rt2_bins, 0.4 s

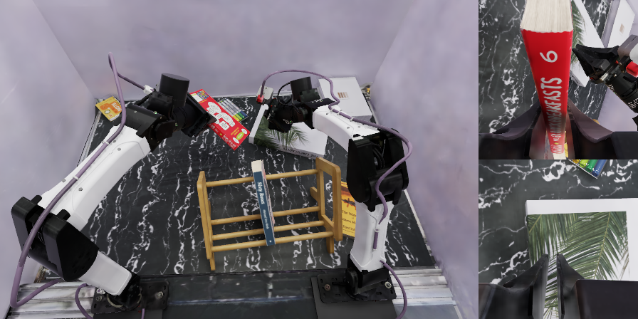R 500 -116 112, 46 62 -63, 88 -42 22, 7. L 390 74 267, 73 -29 -62, 31 -66 68, 17. Camera -119 4 830, 56 -1 -83, -4 -100 -2

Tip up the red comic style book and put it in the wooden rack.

0 130 90 126 113 115 118 234 116 120 144 142 124 125 248
